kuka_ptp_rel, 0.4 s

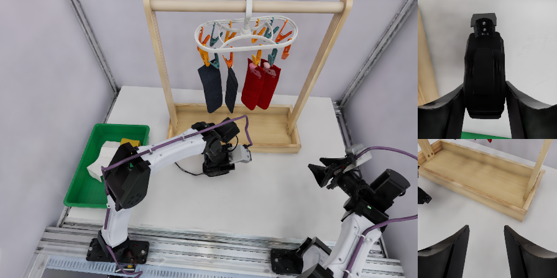R joints -42 48 32 -12 -71 -25, 260 -331 231, 85 51 -14, 51 -86 -1, 43. L joints -47 118 97 -54 6 37, 301 -4 93, 11 -26 -96, -99 -12 -8, 44. Camera -107 -13 889, 56 4 -83, 6 -100 -1

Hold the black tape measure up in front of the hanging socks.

R: PTP_REL {A1 3.48, A2 -0.76, A3 -1.38, A4 7.99, A5 6.22, A6 7.67}
R: GRIP(43.9)
L: PTP_REL {A1 0.87, A2 -4.67, A3 -11.22, A4 18.61, A5 3.51, A6 -6.82}
L: GRIP(0.0)
